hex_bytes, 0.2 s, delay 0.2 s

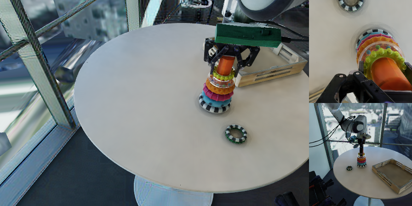R 207 387 502, 0 100 -2, -98 0 20, 65. Camera 524, 0 72 70, 100 0 0

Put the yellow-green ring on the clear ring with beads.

8057F8847800800800B7E
